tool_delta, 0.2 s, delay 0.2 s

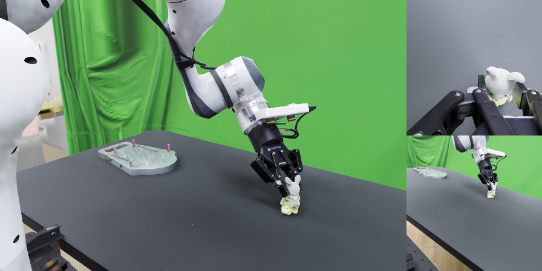R 201 358 715, 36 70 -62, -86 -1 -51, 33. Camera 418, 0 30 95, 100 0 0

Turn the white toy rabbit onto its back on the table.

R491516467509473489467
